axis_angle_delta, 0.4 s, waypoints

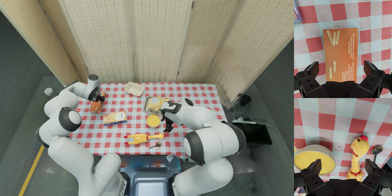R 394 -97 99, -13 43 -89, -98 -21 4, 85. L 603 484 100, 1 23 -97, 7 97 23, 85. Camera -83 10 1198, 56 2 -83, 4 -100 0

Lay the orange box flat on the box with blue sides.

right position: -11.8 3.2 -2.6; rotation: -0.09 -0.25 0.96 9.8; gripper: 8.5
left position: 0.0 0.1 0.2; rotation: 1.00 0.09 -0.01 0.3; gripper: 8.5
